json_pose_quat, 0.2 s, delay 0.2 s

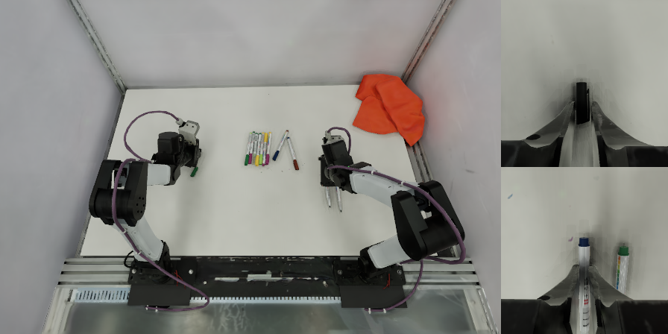R 305 -215 25, 57 2 -82, 2 -100 -1, 9. L 415 241 25, 78 -30 -55, -35 -94 1, 12. Camera -165 10 949, 49 3 -87, 1 -100 -3
{"right": {"position": [0.305, -0.215, 0.025], "rotation": [0.007, -0.954, -0.008, -0.299], "gripper": 0.009}, "left": {"position": [0.415, 0.241, 0.025], "rotation": [0.088, 0.867, -0.155, 0.466], "gripper": 0.012}}

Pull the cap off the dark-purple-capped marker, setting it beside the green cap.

{"right": {"position": [0.303, -0.218, 0.023], "rotation": [0.000, -0.955, -0.005, -0.297], "gripper": 0.000}, "left": {"position": [0.411, 0.241, 0.025], "rotation": [0.089, 0.869, -0.155, 0.462], "gripper": 0.000}}
